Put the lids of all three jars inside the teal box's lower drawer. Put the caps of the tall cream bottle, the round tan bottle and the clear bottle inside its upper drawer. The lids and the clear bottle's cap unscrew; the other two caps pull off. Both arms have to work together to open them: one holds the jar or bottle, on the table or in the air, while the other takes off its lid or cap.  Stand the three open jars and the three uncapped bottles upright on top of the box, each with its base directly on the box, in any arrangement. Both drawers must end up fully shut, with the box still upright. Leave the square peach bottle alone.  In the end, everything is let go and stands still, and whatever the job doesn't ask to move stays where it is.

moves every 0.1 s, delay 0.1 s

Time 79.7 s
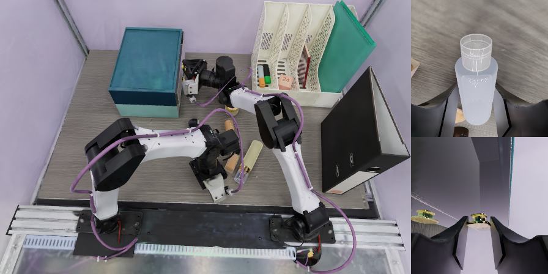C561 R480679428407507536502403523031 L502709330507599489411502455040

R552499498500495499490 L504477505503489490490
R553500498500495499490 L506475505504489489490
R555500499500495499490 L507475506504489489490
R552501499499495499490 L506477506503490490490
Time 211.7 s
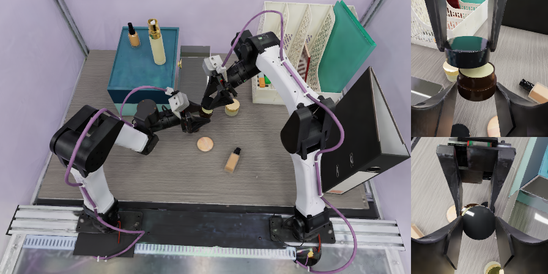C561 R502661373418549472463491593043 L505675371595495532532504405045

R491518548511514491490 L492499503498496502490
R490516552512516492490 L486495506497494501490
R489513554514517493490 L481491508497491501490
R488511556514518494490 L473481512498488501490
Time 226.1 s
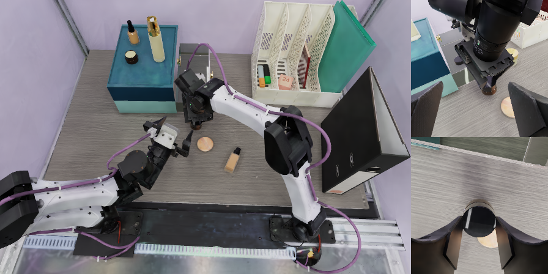C561 R493692376485588545598507519044 L483661352543489590590517459085

R508452484499500511490 L523506495503503499500
R510453482498500511490 L516502503503501498500
R513457479497499510490 L513492508504500495500
R515458477495499509490 L517496512503500497500
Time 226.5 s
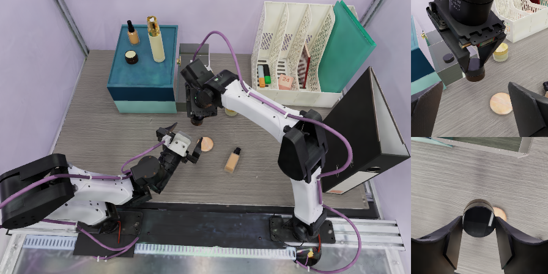C561 R495679372478586546597515517044 L491668350547491588587520455085

R515457480497499510490 L519499519
R513456485498500510490 L519492525502500497500
R508465489499499509490 L514487522503500496500
R505476492499499507490 L511487522503500496500
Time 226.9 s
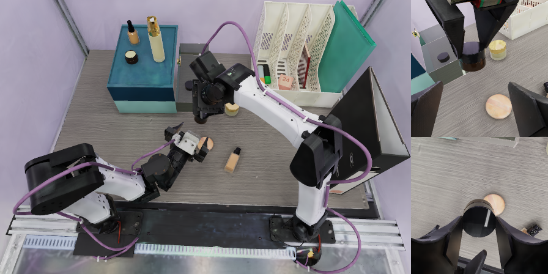C561 R499669369474586545597521516044 L495672354547494588587522455085

R501483494500498506490 L510488520503500496500
R499484496500498506490 L510490519503500496500
R498484496501498506490 L509489519503500496500
R498484497501499506490 L508488516503501496500
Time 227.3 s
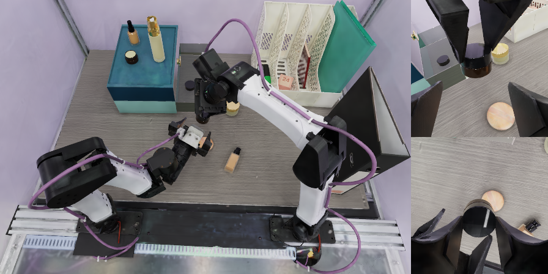C561 R500668368474586544596522515044 L497673359547493588587522456085

R499484497501499506490 L507487516503501496500
R499484497501499506490 L507487516502500496500
R499485497501498505490 L507488514502500497500
R499488498501499504490 L506489513502500497500
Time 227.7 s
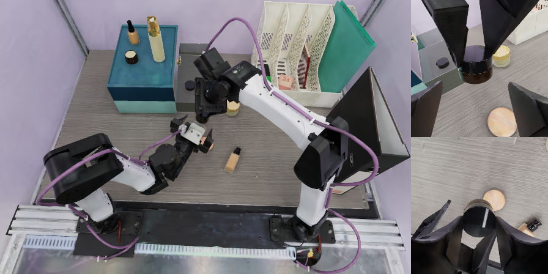C561 R500666367471585544596524516044 L499673362547492588587522456085

R498495499 L505492514
R498502500 L504493512
R499504501 L504491511501500497500
R499504502 L504488508502500496500
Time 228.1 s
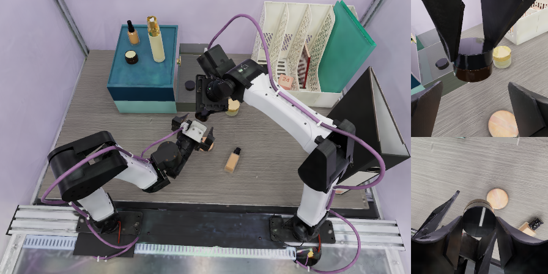C561 R500663367468584544595527517044 L499674363546493588587522456085

R499504502 L504487507502500496500
R499504502 L503487507502500496500
R499504502 L503487507502500496500
R499504502 L503489506501500497500
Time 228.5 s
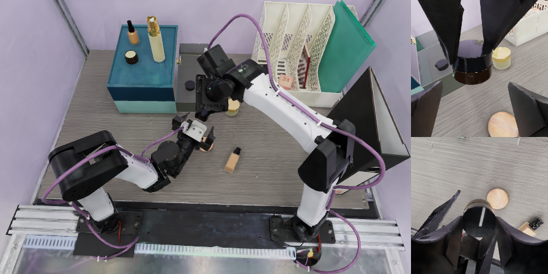C561 R500663366468584544595527517044 L500674364547493588587522456085

R500504501 L502493504
R500504501 L501497501
R500504501
R500504500
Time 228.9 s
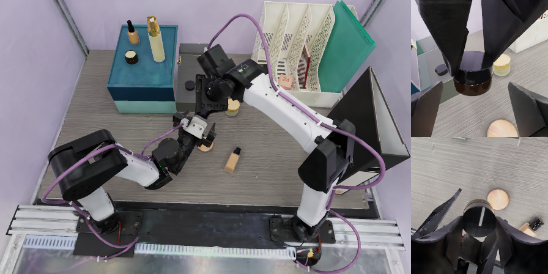C561 R499663367468584545595528517044 L501671365546490588588520456085

R500504500
R500504500
R500504500
R500503500
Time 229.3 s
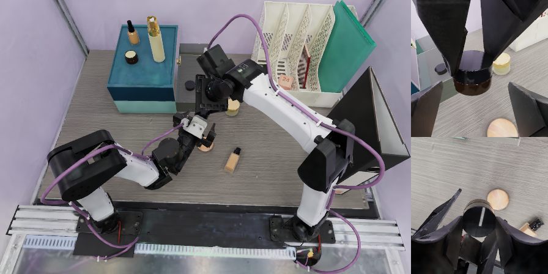C561 R499663367468584544595527517044 L501671365546491588588520456085

hold
hold
hold
L500499501501500500481
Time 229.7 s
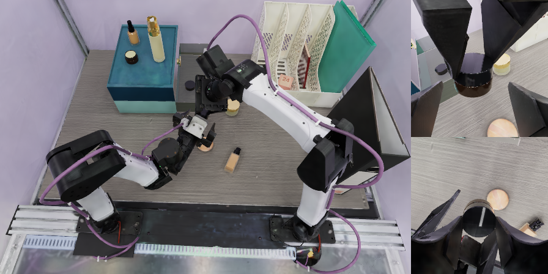C561 R499664367468584544595527517044 L501671365546491588588520456085

L500498501502500500481
L500497503503501501486
L501496504504501501500
L501496504504501501500
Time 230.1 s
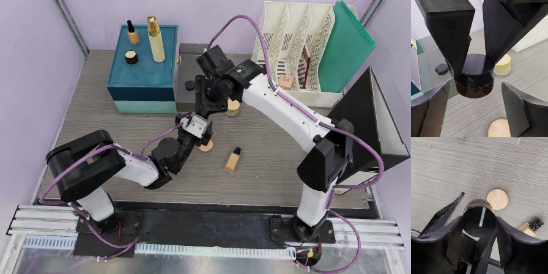C561 R499664367468584544595527516044 L500671365546491588588520456067

L501497503503500501500
L502498502
L502499502
L502500501
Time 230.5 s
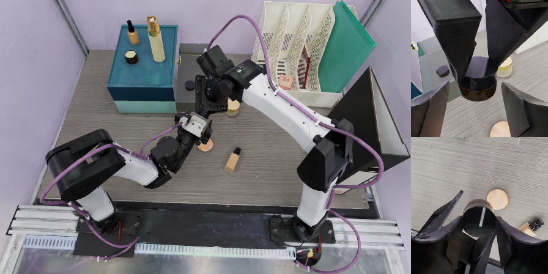C561 R499664367468584544595527516044 L500670366547489588587521456067

L502500501
L502501501502500501460
L501501501501500500460
L501500500501500500460
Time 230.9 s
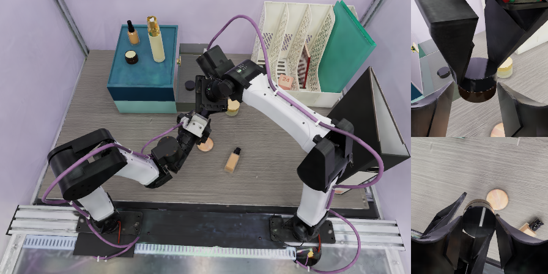C561 R500664367469584544595527516044 L500670367547489588587522456055

L500500500501500500460
R499499500501499500490 L501500499500501500460
R499498500501498500490 L501500499500501500460
R497498500502492501490 L503501498499504500490
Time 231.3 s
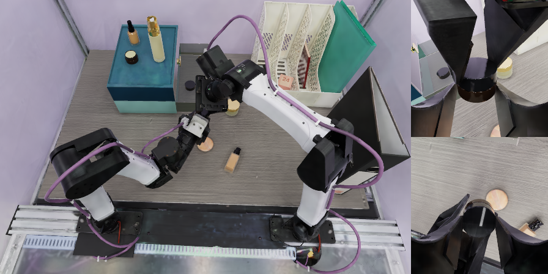C561 R500664367469584544595527516044 L501670367547488588587522456046

R496497501504487502490 L504502497498507501490
R495497499506479502490 L505502497498510500490
R496496497507473502490 L506502495497514500490
R497493494509468502490 L508499492497516499490
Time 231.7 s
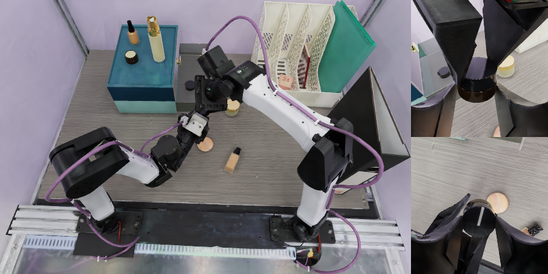C561 R499665368465583544593528522044 L500671368548490587587523455046

R498492491510465501490 L508497490496518498490
R498491490510464501490 L508496488496519498490
R498492489510463501490 L508497488496519498490
R498494488509463501490 L507499488496518498490
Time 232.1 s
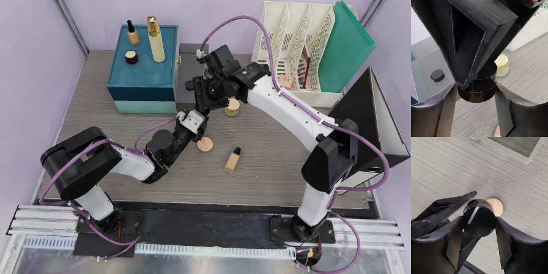C561 R499664369454579540585526547044 L500671369557492582581522446046

R499495487508463501490 L507500487495518498490
R499494486508464502490 L507499487495518497490
R498494486508464502490 L506498487495518498490
R499495485508464503490 L505499487495517498490
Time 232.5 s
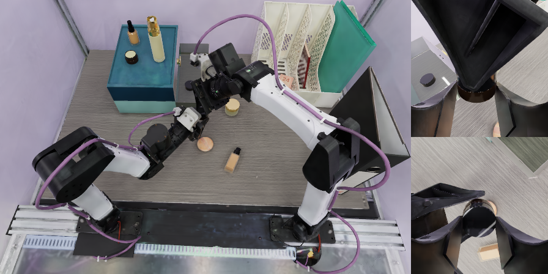C561 R498664368444576532568521570044 L501671369567494574574519435046

R499496485507465503490 L505499487495517498490
R500497486506465503490 L504499488495516498490
R500497486506466502490 L504500490494515498490
R501495488503471502490 L502499493495512498490
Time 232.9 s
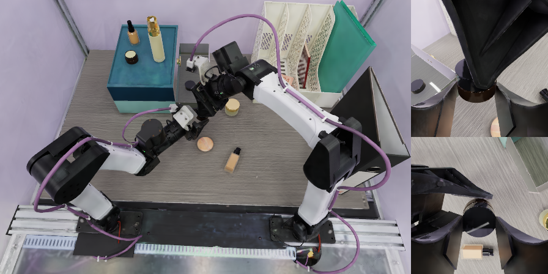C561 R499664367436574521545515588044 L501671367577495564564517425046

R503491490502476502490 L500496496496509498490
R503487493500483502490 L500493498497506497490
R504484494499488502490 L500493498497503497490
R504484495499492502490 L499493499498501497490
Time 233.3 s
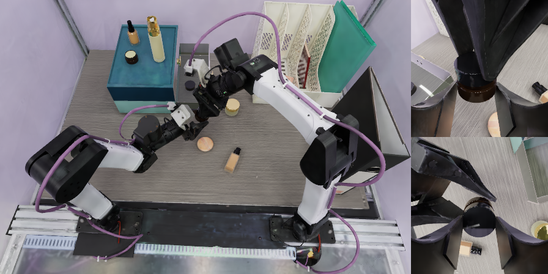C561 R499663366433573511528511595044 L501672366582497558557516420046

R503486495498495502490 L499494499498501497490
R502488495498496502490 L499494499498500497490
R500486495498496503490 L499494499498500497490
R498486497499496503490 L499494499
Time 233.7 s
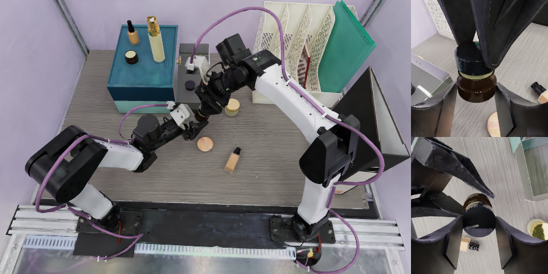C561 R500660366433573510526510596044 L501671366582497557557514419046

R498488497498496503490 L499495500
R498491497498496503490
R499494495497496503490
R499494495497496503490 L500502500
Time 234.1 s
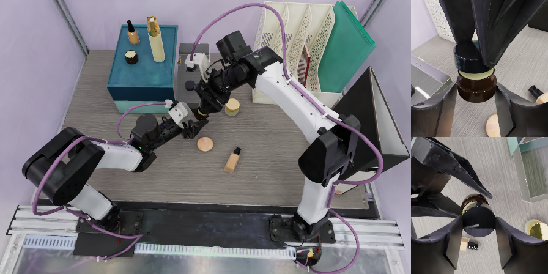C561 R500658367433573511525509596044 L501670366582495557557513419046

R499494495498496503490
R498494494498496503490
R498494495498497503490
R498495496498497502490
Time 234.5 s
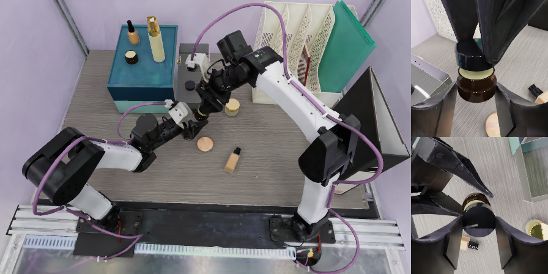C561 R500658366432573509524510597044 L501670366582496557557512419046

R499496498
hold
hold
hold
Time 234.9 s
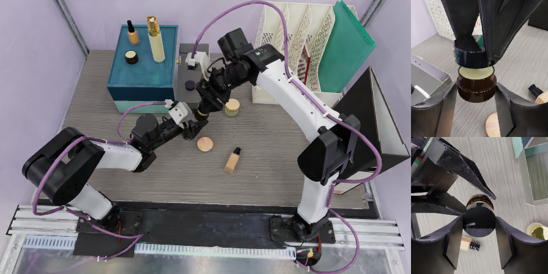C561 R500657366430571507521512597044 L501670366582496557557512419046

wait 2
R498501506503500501490
R496502512505500502490
R494506526508500503490 L500501501500500501490
R492510539511500504490 L500502501499500501490
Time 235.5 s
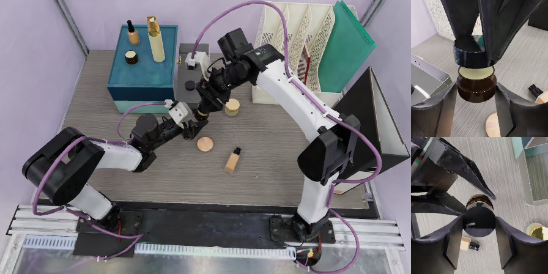C561 R499657366430571507521511597044 L501670366582496557557512419046

R492511543511500504490 L499503501
R491510547512500504490 L494503504497497502490
R490508548514500505490 L490497507497495501490
R488509548514500505490 L486493511497493500490
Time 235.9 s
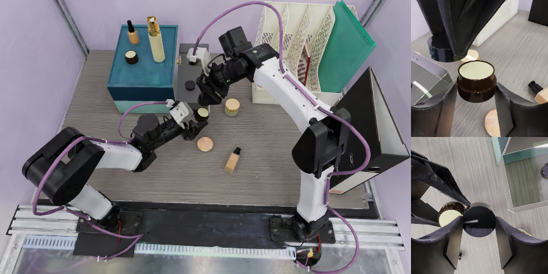C561 R499661378428569513522504598044 L501672366582500557557511419046

R489509550514500505490 L480487516497490500490
R489506553515501505490 L475488520496488500490
R489504554516501505490 L472489522495487500490
R490503553516501505490 L470489523494486500490
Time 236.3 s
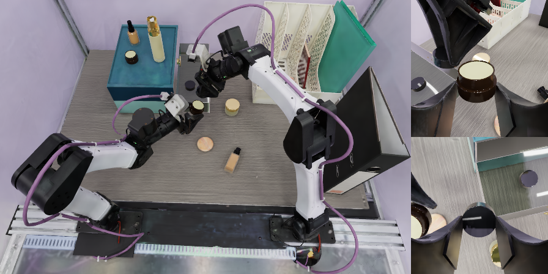C561 R497667391427566519522496598044 L496666371577499564563511423046

R490503553516501505490 L470491524493486500490
R490503553516501505490 L470492523493486500490
R490504552517501505490 L468492526493485499490
R489503550518502505490 L466492528493485499490
